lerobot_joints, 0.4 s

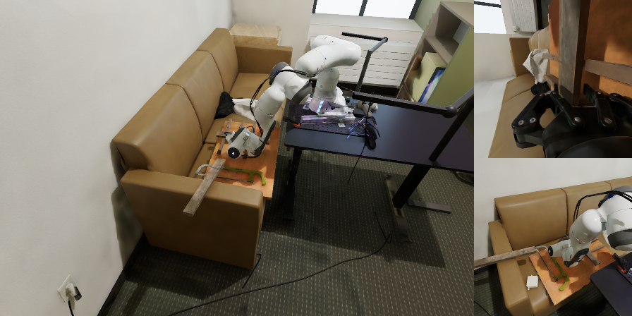R joints 60 90 -25 -81 -18 119 61, 448 81 103, 5 -91 -42, 1 42 -91, 55. Camera 151 1418 1197, 18 -71 -68, -97 -25 0
{"j1.pos": 60.1, "j2.pos": 90.3, "j3.pos": -25.4, "j4.pos": -81.5, "j5.pos": -18.2, "j6.pos": 118.6, "j7.pos": 60.8, "grip.pos": 62}

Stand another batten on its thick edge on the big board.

{"j1.pos": 60.0, "j2.pos": 90.4, "j3.pos": -25.5, "j4.pos": -81.7, "j5.pos": -18.3, "j6.pos": 119.0, "j7.pos": 60.9, "grip.pos": 62}
